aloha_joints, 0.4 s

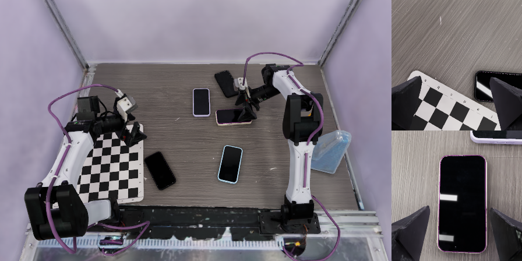R joints 4 135 111 -68 -54 -90, 436 -157 57, -9 81 -58, 100 7 -5, 80. L joints 6 69 50 -31 48 42, 297 222 166, 49 -71 -51, -82 -57 1, 89. Camera -175 -8 956, 50 3 -87, 1 -100 -2
[0.096, 1.212, 0.864, -0.535, 0.846, 0.731, 1.00, 0.071, 2.355, 1.929, -1.194, -0.945, -1.574, 0.89]

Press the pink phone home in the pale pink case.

[0.096, 1.212, 0.864, -0.535, 0.846, 0.731, 1.00, 0.122, 2.313, 1.875, -1.092, -0.827, -1.494, 0.89]
